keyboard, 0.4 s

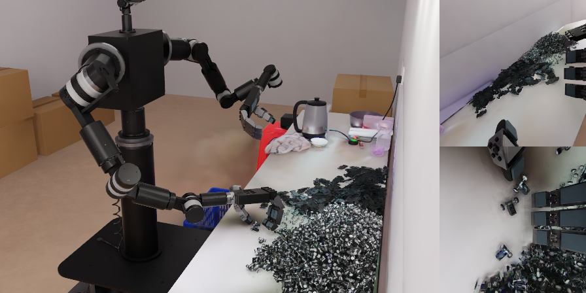R 145 890 1594, 3 99 -13, -92 8 38, 44, tips -111 -63 132, -109 -112 133, -86 -133 134, -63 -152 126. L 236 673 2166, 88 35 -32, -33 -3 -94, 114, tips -112 41 144, -161 175 130, -136 197 130, -109 215 121. Camera 907, 0 34 94, 100 0 0

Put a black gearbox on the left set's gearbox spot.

R> a2 f6 x1
